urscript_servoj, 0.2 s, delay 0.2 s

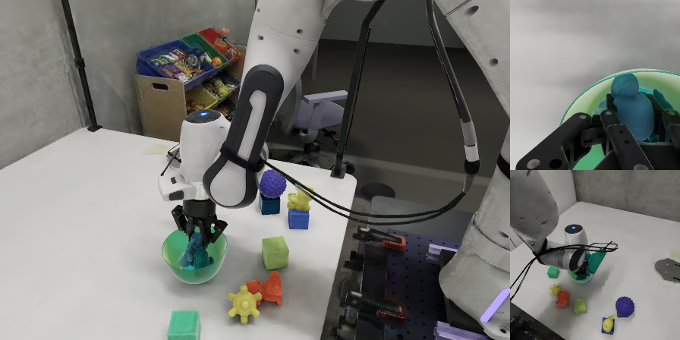R joints -11 45 5 -119 -15 170 -80, 586 -34 59, 12 0 -99, -99 4 -12, 33. Camera 242 520 657, 29 -80 -52, -94 -34 0
servoj([-0.1837, 0.7893, 0.0860, -2.0719, -0.2676, 2.9631, -1.3884])
rq_move(160)

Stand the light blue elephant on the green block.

servoj([-0.1948, 0.7483, 0.1011, -2.0893, -0.2650, 2.9395, -1.3956])
rq_move(254)
